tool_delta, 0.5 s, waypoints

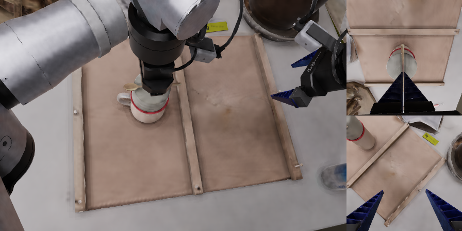R 351 520 287, -33 91 26, 60 -1 80, 102. L 47 537 259, 9 100 1, 16 0 -99, 4. Camera 700, 17 93 33, 98 -18 0

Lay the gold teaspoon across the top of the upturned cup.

R500500500500500500501 L502496508500500500496
